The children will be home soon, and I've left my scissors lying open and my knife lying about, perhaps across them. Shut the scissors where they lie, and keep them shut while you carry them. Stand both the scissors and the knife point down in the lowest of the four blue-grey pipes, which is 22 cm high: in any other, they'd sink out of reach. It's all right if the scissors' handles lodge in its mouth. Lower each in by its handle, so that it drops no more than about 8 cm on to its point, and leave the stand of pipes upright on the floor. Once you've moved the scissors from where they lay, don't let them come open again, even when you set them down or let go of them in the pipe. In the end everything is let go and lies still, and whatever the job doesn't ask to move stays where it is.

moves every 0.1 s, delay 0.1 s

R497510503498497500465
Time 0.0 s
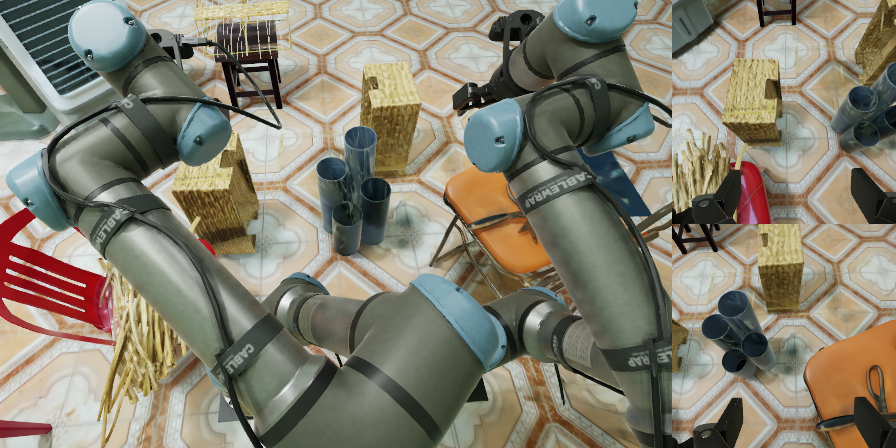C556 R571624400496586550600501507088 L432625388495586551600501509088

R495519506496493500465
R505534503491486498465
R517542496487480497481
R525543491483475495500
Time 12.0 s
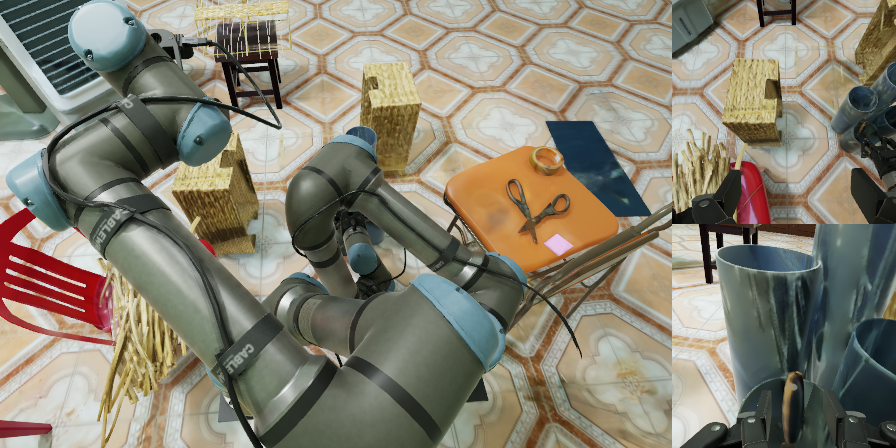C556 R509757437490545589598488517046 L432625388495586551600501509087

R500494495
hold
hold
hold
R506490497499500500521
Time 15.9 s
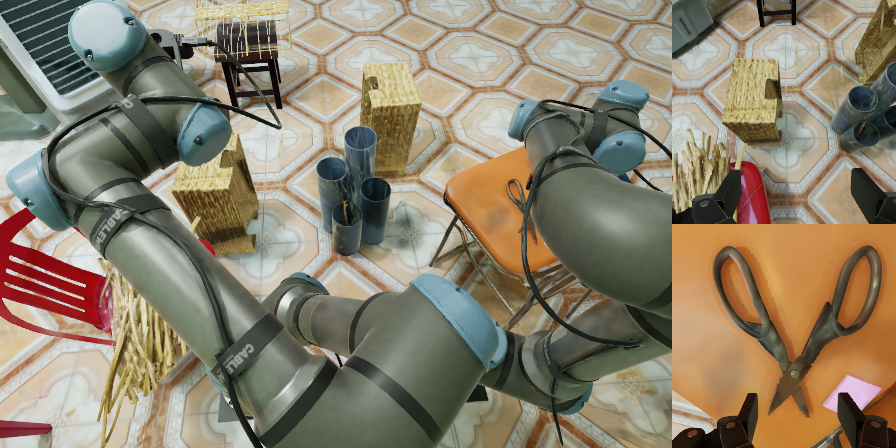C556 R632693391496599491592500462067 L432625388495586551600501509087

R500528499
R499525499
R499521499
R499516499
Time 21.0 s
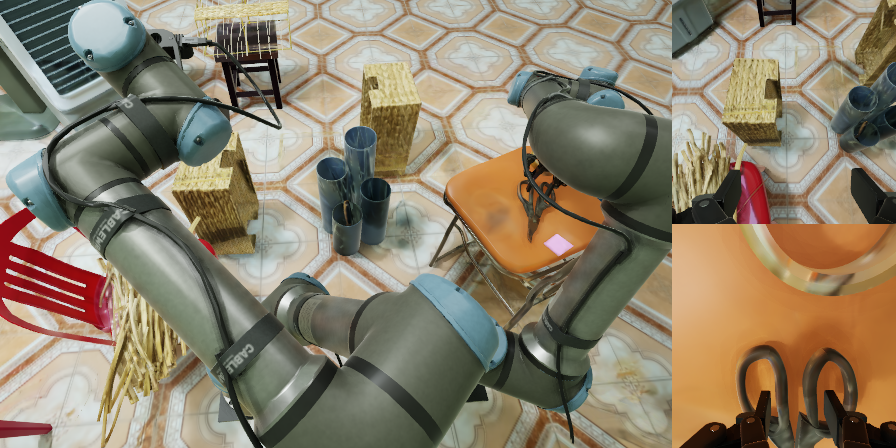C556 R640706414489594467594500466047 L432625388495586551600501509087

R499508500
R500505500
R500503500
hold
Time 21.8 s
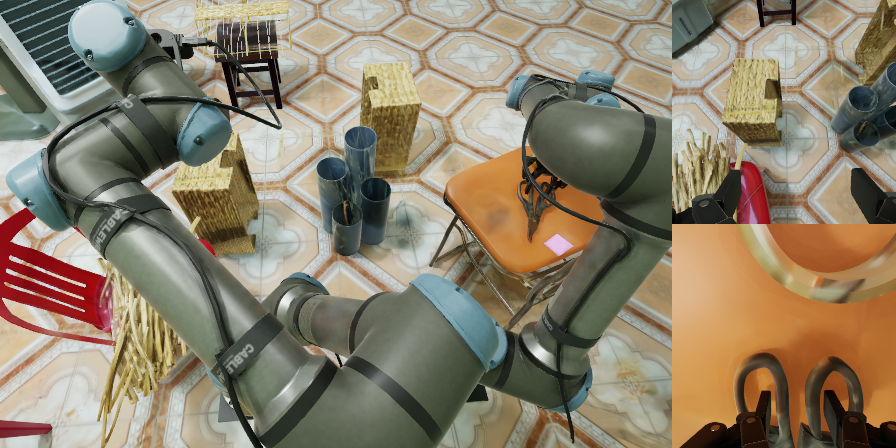C556 R640709414488594467594500467041 L432625388495586551600501509087

R500500499500500500465
R500500499500500500465
R500500500500500500465
hold
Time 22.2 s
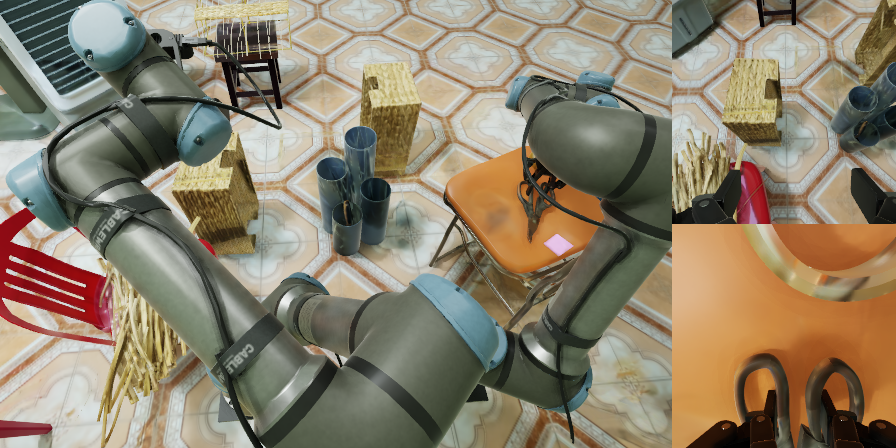C556 R640709414489594468594500467035 L432625388495586551600501509087

hold
hold
hold
R497489501
R495477502
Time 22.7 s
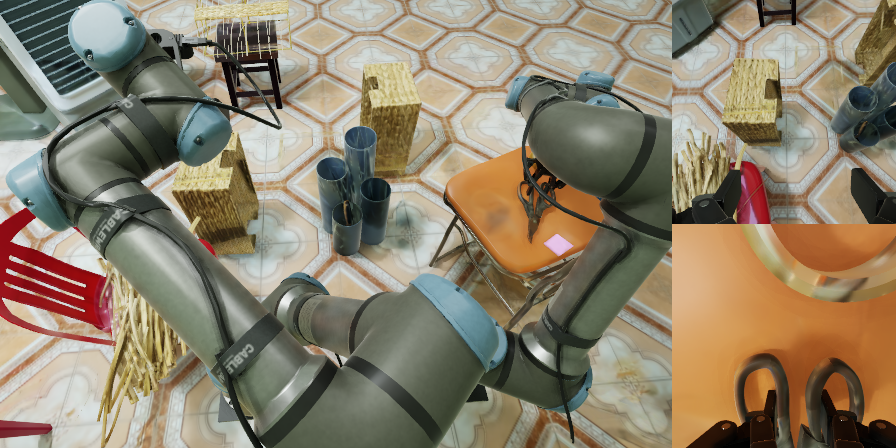C556 R640709414489594467595500468035 L432625388495586551600501509087

R485462505501499500490
R476457509503498500490
R458457514506496499490
R447460517509495497490
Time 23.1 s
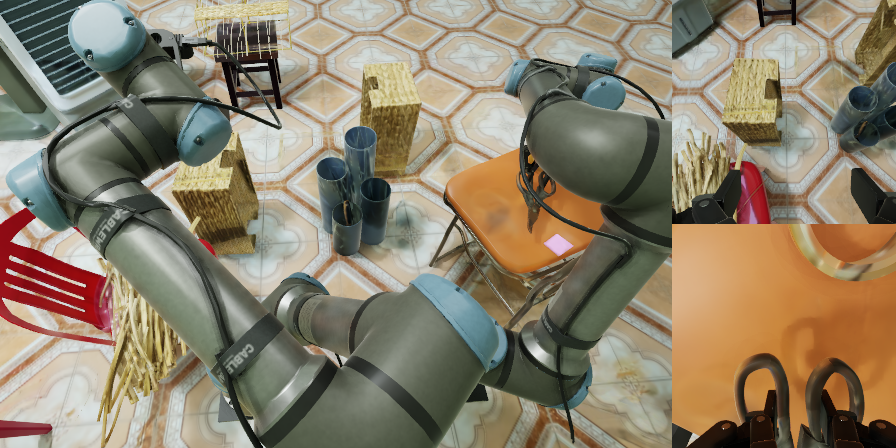C556 R634697416490595469595500469035 L432625388495586551600501509087

R436469518513493496490
R433475518516493495490
R430484517520491495490
R429488517523489495490
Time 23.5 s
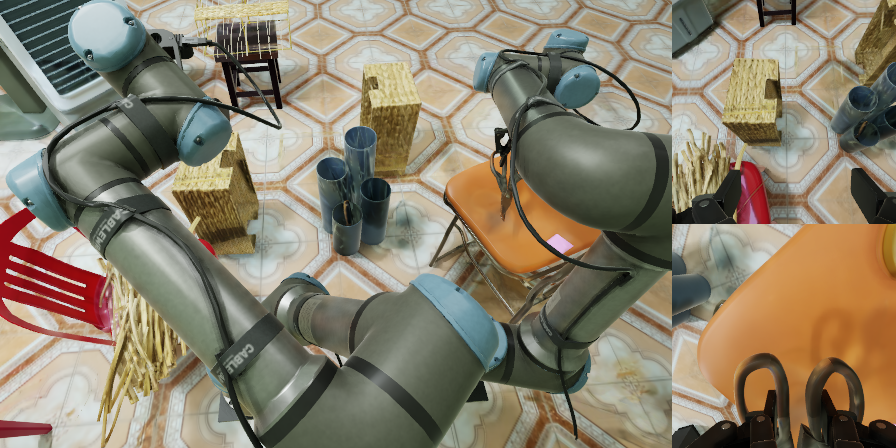C556 R612686422497599485597500477035 L432625388495586551600501509087

R431495515527487496490
R432498514529487496490
R436502512530487497490
R437503512530486498490
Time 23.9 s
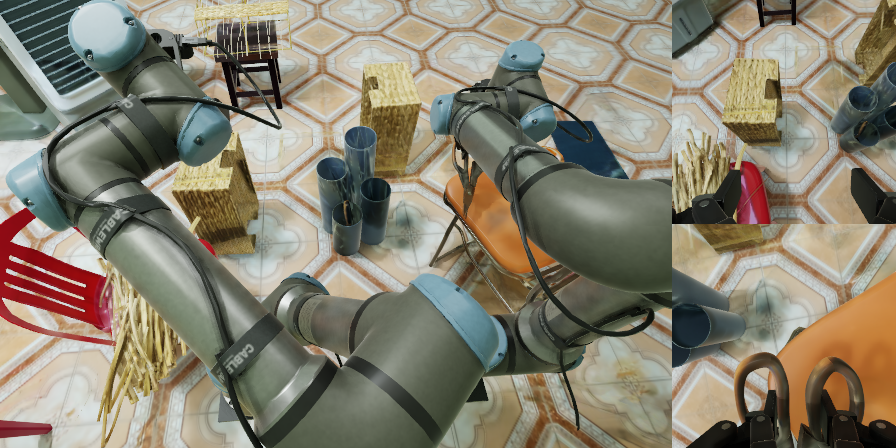C556 R587684428501598519600500492035 L432625388495586551600501509087

R439507511530486500490
R438509510530486501490
R436513509529486502490
R434515509529486503490
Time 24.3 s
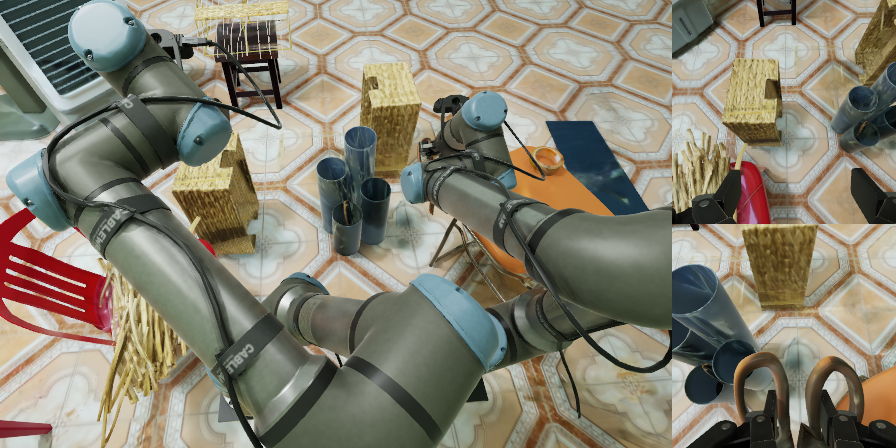C556 R567686431496587550600500508035 L432625388495586551600501509087

R432521508526487504490
R432525508524488504490
R432530507519489504490
R434534507516490504490
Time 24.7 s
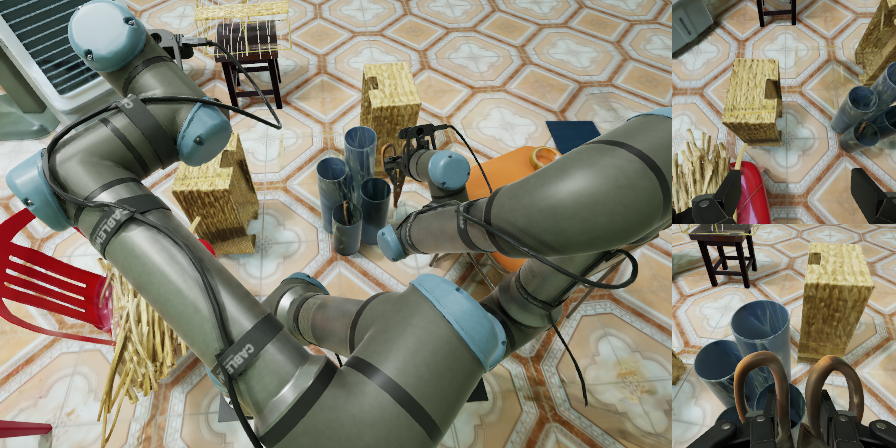C556 R539694435480562576597499526035 L432625388495586551600501509087

R438539508512492503490
R441542509510494503490
R451542511506496502490
R460541512502497501490
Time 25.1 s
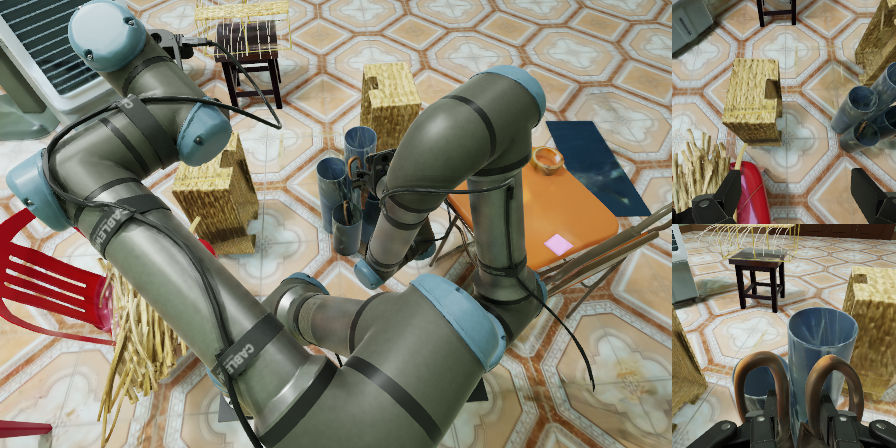C556 R517707438470548582594499535035 L432625388495586551600501509087

R475536514
R482531514
R493517509
R497507504
